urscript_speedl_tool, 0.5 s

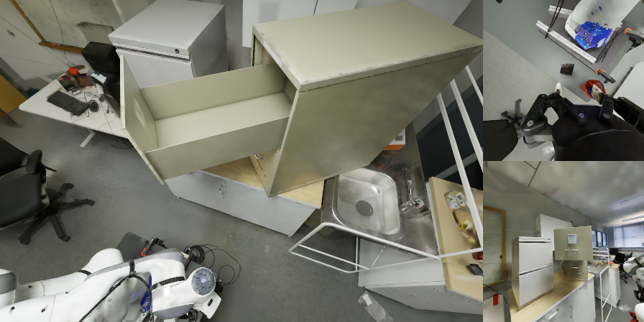R -214 998 -24, -28 95 -15, -20 10 97, 79. Camera 1224, 0 83 56, 100 0 0

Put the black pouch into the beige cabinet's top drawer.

speedl(in_tool([-0.018, -0.019, 0.020, -0.12, 0.03, -0.03]), a=5)
rq_move(25)
